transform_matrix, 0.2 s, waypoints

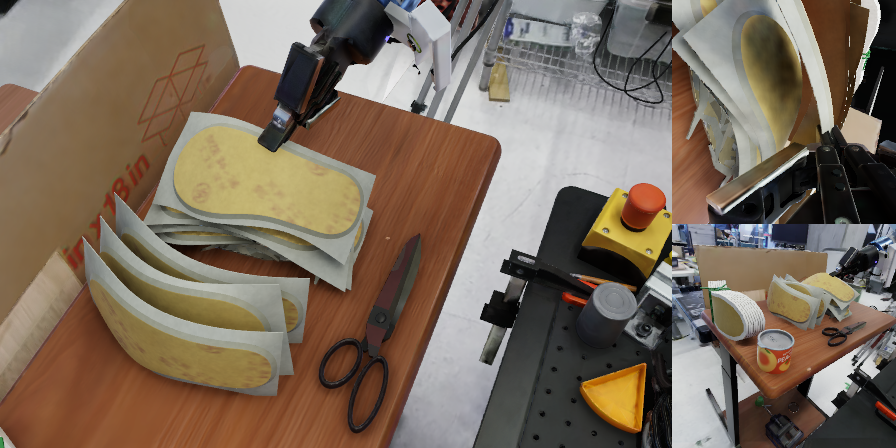R 619 -85 116, 24 87 -44, -4 46 89, 5. Camera 363 353 670, 23 -54 -81, -92 -40 0
matrix: -0.971 -0.045 0.237 0.619 0.190 0.459 0.868 -0.085 -0.147 0.887 -0.437 0.116; gripper: 0.005

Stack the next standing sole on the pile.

matrix: -0.976 -0.027 0.216 0.623 0.181 0.450 0.875 -0.087 -0.121 0.893 -0.434 0.106; gripper: 0.000
